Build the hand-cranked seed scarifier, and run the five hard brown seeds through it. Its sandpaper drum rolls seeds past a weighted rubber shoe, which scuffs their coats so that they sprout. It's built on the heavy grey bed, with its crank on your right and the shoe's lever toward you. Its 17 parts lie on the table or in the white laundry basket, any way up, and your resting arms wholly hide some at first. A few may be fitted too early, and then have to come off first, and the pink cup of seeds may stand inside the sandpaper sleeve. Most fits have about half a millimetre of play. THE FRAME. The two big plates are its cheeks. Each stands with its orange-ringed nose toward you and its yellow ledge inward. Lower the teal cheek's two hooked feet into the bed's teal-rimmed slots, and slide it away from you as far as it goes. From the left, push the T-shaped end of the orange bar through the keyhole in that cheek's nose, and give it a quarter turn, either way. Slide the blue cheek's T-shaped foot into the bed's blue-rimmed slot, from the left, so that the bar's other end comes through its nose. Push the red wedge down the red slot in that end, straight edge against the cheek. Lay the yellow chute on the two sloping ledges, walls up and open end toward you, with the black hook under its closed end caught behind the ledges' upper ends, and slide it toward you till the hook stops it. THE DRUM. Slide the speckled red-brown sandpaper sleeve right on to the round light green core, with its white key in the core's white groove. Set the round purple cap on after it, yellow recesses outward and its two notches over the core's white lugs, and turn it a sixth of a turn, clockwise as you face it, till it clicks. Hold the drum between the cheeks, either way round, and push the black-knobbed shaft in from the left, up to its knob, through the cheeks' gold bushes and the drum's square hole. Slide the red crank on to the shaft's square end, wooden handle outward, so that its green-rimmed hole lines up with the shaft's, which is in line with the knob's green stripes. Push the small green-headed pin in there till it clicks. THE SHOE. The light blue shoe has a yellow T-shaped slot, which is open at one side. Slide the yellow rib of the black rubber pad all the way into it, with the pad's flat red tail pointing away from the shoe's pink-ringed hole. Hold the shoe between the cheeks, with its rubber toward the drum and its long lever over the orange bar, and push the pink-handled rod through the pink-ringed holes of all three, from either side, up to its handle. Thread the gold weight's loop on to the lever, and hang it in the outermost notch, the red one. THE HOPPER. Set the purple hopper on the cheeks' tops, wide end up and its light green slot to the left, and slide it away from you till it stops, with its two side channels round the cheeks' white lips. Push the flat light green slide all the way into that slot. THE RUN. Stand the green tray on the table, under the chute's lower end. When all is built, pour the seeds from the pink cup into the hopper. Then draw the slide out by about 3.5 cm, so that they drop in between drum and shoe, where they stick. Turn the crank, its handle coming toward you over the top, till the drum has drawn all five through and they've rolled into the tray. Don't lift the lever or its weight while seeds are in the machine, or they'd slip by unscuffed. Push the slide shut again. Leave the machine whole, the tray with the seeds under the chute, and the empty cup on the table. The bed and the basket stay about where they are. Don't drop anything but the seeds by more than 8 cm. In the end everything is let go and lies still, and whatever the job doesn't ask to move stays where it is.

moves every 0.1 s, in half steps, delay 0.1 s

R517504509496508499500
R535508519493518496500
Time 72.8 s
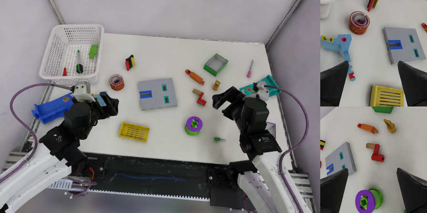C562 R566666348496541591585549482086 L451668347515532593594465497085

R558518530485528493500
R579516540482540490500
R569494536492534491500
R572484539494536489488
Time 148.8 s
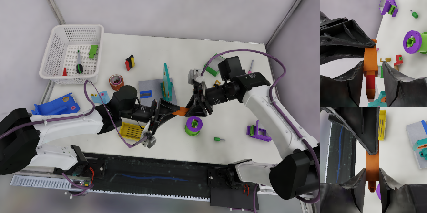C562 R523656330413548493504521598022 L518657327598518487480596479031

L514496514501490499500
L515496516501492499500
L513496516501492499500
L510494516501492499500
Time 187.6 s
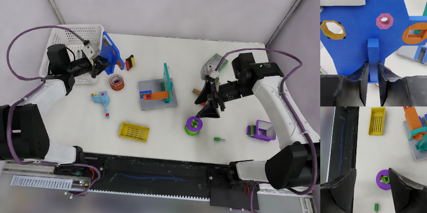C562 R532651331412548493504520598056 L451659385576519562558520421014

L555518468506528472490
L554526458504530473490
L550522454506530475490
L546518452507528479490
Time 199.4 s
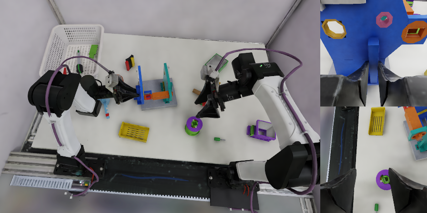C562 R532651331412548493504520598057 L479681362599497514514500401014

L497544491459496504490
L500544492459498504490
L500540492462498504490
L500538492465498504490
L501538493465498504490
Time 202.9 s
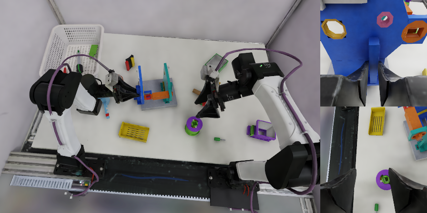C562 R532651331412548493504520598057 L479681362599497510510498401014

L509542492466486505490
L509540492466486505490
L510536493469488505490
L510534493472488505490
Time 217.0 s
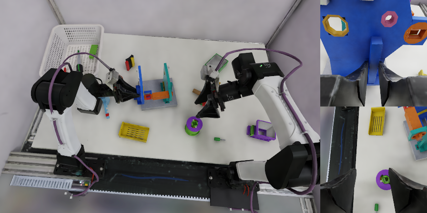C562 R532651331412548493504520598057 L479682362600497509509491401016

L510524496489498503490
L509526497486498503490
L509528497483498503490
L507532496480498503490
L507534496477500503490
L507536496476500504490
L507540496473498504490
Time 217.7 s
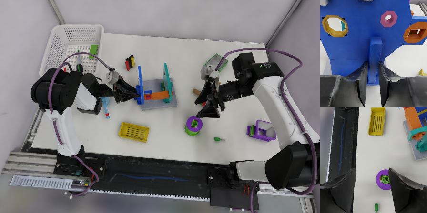C562 R532651331412548493504520598057 L479682362600497508508492401016

L506542494469498503490
L506544494467498504490
L506548494465498504490
L506550494462496504490
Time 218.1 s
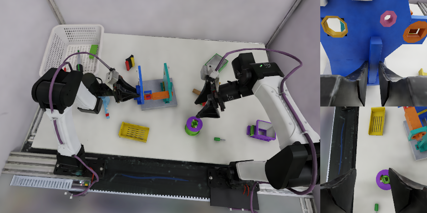C562 R532651331412548493504520598057 L479682362600496507506492400016

L504552493459494504490
L504554493456494504490
L504558493453494504490
L506560492450494504490
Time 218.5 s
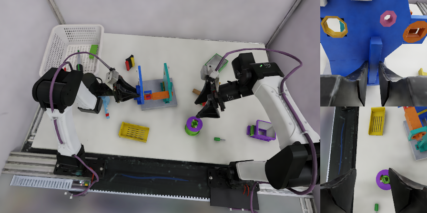C562 R532651331412548493504520598057 L479682362600496506505492400016

L504562490449492505490
L504564490446492505490
L504568490443490505490
L503570489441490505490
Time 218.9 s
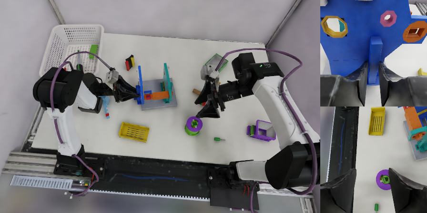C562 R532651331412548493504520598057 L479682362600496505505492400016

L503572489441490505490
L503572489438490505490
L503572489438488505490
L502574487438488505490
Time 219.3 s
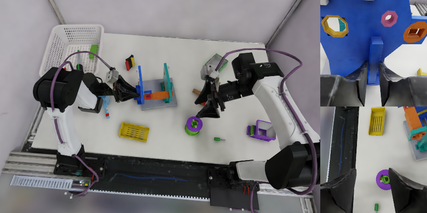C562 R532651331412548493504520598057 L479682362600496505504489401017

L502576487435486505490
L502578487435486505490
L500580486435486505490
L502578484439484507490
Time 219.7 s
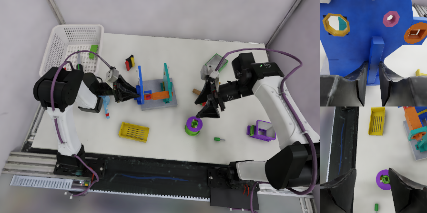C562 R532651331412548493504520598057 L479682362600496505504486401018

L506576483445484507490
L506572483448484507490
L506570483450484507490
L506568483453484507490
L507568485456484507490
L507568485456484507490
L507566485459484507490
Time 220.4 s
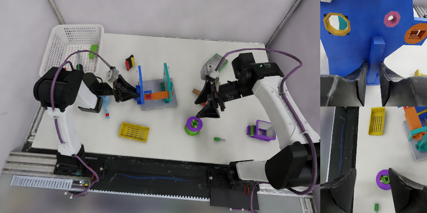C562 R532651331412548493504520598057 L479682362600496505505486401018

L509564486462484507490
L509560486465484507490
L509558486466486505490
L509556486469486505490
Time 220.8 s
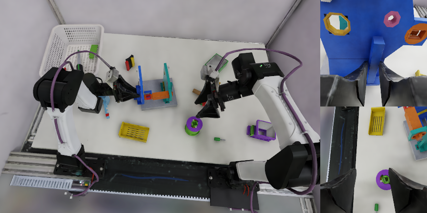C562 R532651331412548493504520598057 L479682362600496507506486401018

L509554489470490507490
L509552489472490505490
L509552489472490505490
L509552489472490505490
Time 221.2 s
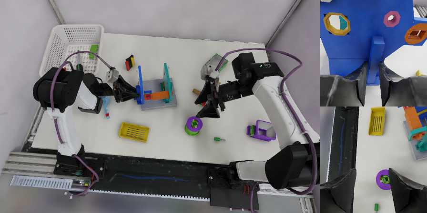C562 R532651331412548493504520598057 L479682362600496507506487401018

L509552489472490505490
L509552489472492505490
L509552489472490505490
L509552489472490505490
L509552489470490507490
L509552489470490507490
L509552489470490507490
L509552489469490505490
L509552489469490505490
L509552489469490505490
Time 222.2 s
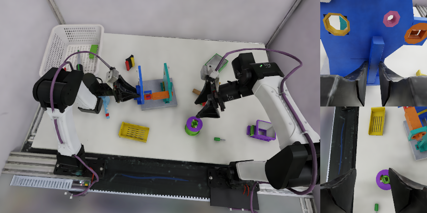C562 R532651331412548493504520598057 L479682362600496507506488401017

L509550489469490505490
L500500500500500500490
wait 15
L499498501504496501490
L496496504510492502490
L499496501513492502490
L500496500514490503490
L500496500514490503490
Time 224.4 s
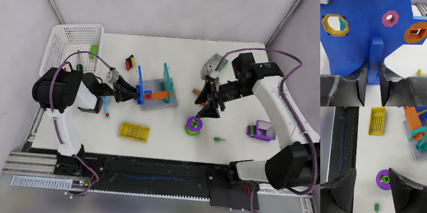C562 R532651331412548493504520598057 L479682362600497506506491401017

L501496499513490504490
L503496500511494503490
L503496500510496504490
L503498500506496503490
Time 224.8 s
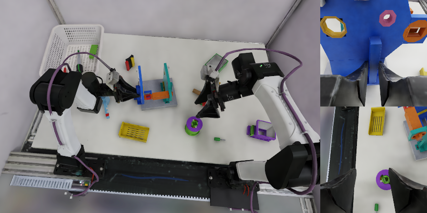C562 R532651331412548493504520598057 L479682362600498507507495400016

L503500500504496501490
L501502499500498500490
L500504500499498499490
L499506499496498499490
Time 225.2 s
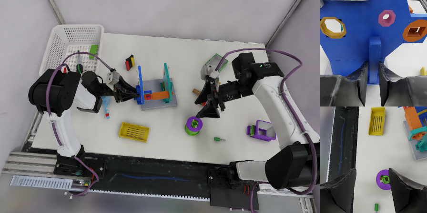C562 R532651331412548493504520598057 L479682362600498507507495400016

L499510499493498499490
L499512499492498500490
L497514497489498500490
L497516497486498500490
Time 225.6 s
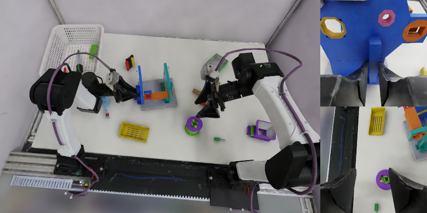C562 R532651331412548493504520598057 L479682362600498507507496400016

L497518497484498501490
L499520496482498501490
L497524494479498501490
L497526494476498501490
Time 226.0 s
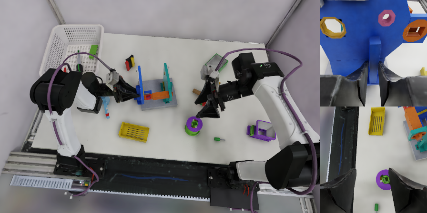C562 R532651331412548493504520598057 L479682362600498507506495400016

L497528494473498501490
L497530494470498501490
L496534493467498501490
L497536491466498503490
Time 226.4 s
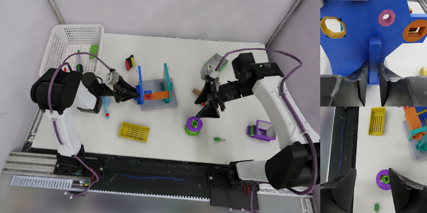C562 R532651331412548493504520598057 L479682362600497506506495400016

L497538491463496502490
L497542491460496502490
L496544490458496502490
L496546490455496502490
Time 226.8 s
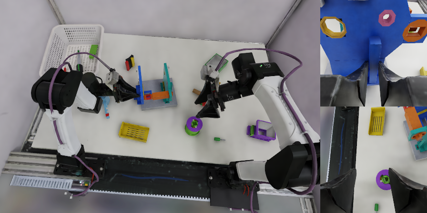C562 R532651331412548493504520598057 L479682362600497505505495400016

L496550487453496504490
L496552487450494504490
L496554487449492502490
L496558487446492502490
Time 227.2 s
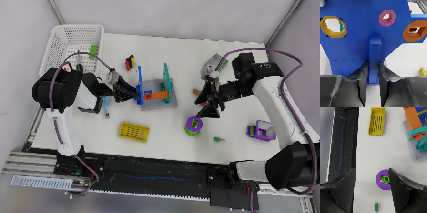C562 R532651331412548493504520598057 L479682362600496505505494400016

L496560487445492504490
L496562484442492504490
L496564484441490505490
L496568484438490505490
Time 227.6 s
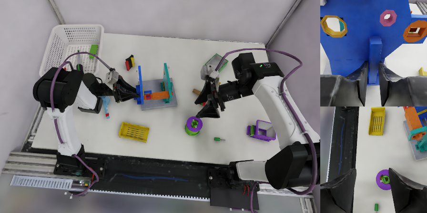C562 R532651331412548493504520598057 L479682362600496505505493400016

L496570484438490505490
L497568483438488505490
L499566482441488505490
L499564482443486505490
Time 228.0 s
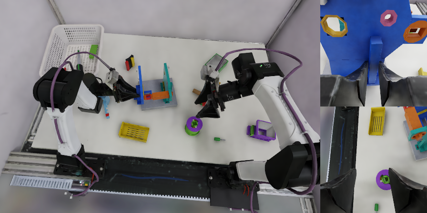C562 R532651331412548493504520598057 L479682362600496505505492400016

L502562482446486505490
L502560482449484505490
L502558482452484505490
L503554483455484505490
L503552483458486505490
L503550483460486505490
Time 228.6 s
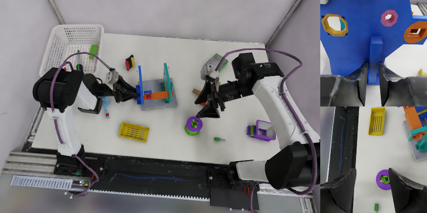C562 R532651331412548493504520598057 L479682362600496507507491401016

L503548483463488505490
L504544484466488505490
L504542484469490505490
L504540484470490504490
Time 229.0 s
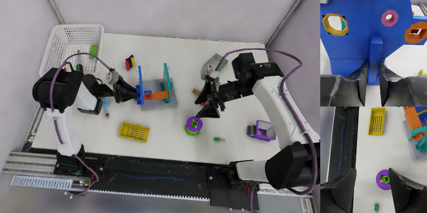C562 R532651331412548493504520598057 L479682362600496509509491401016

L506536486473490504490
L506534486476490504490
L504532487479490504490
L506530489479490504490
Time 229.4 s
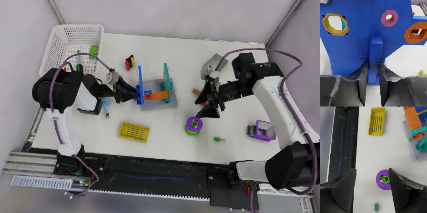C562 R532651331412548493504520598057 L479682362599496510509492401016

L506526489482492504490
L507524490484492504490
L507522490486492503490
L507518490487492504490
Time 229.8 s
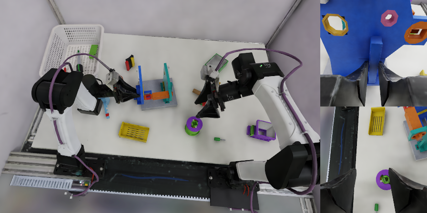C562 R532651331412548493504520598057 L479682362599496510510492401016

L509516492489492503490
L509514492491492503490
L507512493493492501490
L509508494494492503490
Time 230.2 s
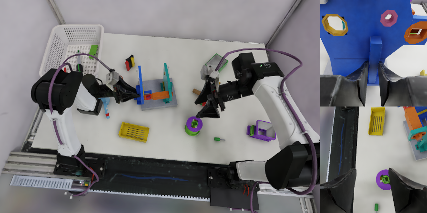C562 R532651331412548493504520598057 L479682362599497510510493401016

L509506494497492503490
L509504494499494501490
L510500496500494500490
L510498496501494501490
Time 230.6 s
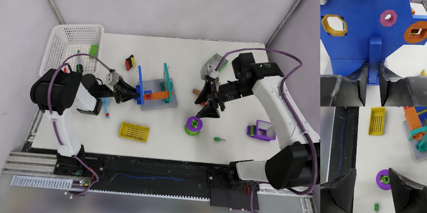C562 R532651331412548493504520598057 L479682362599497511510494401015

L511494497504494501490
L511494497506494500490
L511492497507496501490
L513490499507496501490
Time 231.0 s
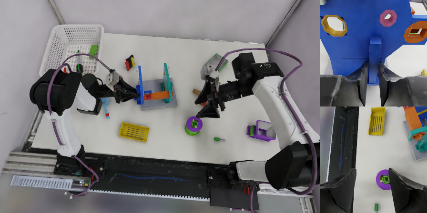C562 R532651331412548493504520598057 L479682362599497511510494401015

L514490500508498503490
L514490500508498503490
L514490500507498501490
L514490500506498500490
